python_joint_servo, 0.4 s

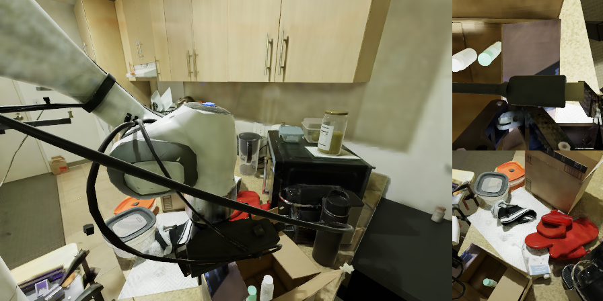R joints -2 -9 -34 -149 -7 140 -98, 350 -245 231, -1 1 -100, -93 36 1, 52. Camera 187 -458 611, 65 67 -36, 72 -70 0
arm.servo_j([-0.035, -0.159, -0.590, -2.601, -0.127, 2.448, -1.708])
arm.gripper.move(0.052)

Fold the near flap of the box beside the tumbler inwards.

arm.servo_j([-0.025, -0.112, -0.596, -2.591, -0.096, 2.482, -1.730])
